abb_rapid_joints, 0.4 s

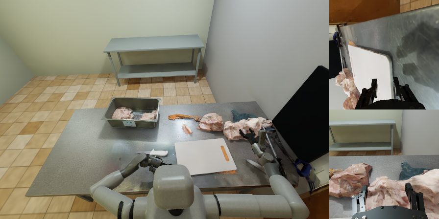R joints 35 98 -66 -79 101 -22 22, 501 -609 201, 99 5 -9, 5 -100 0, 72. L joints -40 53 63 -113 27 -41 -31, 277 -31 42, -14 -86 -50, -2 51 -86, 32. Camera -113 27 1123, 69 0 -72, -4 -100 -3
T_ROB_R: MoveAbsJ [35.2,97.8,-66.2,-79.2,101.2,-22.5,22.4], vmax, fine, tool0;
T_ROB_R: g_MoveTo 71.9;
T_ROB_L: MoveAbsJ [-39.9,53.3,63.0,-113.4,27.0,-40.9,-31.3], vmax, fine, tool0;
T_ROB_L: g_MoveTo 31.7;

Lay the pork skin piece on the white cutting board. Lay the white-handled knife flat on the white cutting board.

T_ROB_R: g_MoveTo 72.4;
T_ROB_L: MoveAbsJ [-40.2,53.5,62.8,-113.4,26.7,-41.1,-31.3], vmax, fine, tool0;
T_ROB_L: g_MoveTo 30.7;
